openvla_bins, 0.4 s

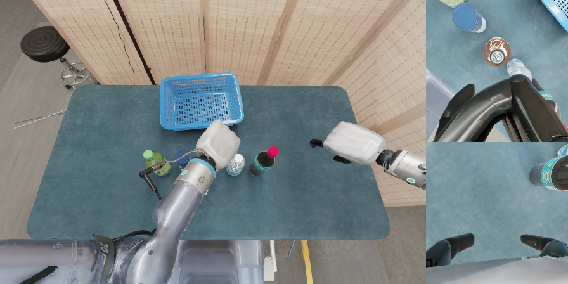R 332 30 519, 0 38 93, -83 -52 21, 57, tips -12 93 120, -25 140 134, -27 83 82, -42 84 70, -57 82 62. L 7 27 486, -1 38 93, 66 -69 29, 56, tips 18 90 124, 34 136 135, 32 80 80, 45 82 66, 61 82 59. Camera 740, 1 -38 -92

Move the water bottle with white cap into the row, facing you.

128 128 128 128 128 128 164 128 128 128 128 128 128 128 128 128 128 128 128 128 128 128 116 131 127 128 130 134 167 128 128 128 128 128 128 128 128 128 128 128 128 128 128 128
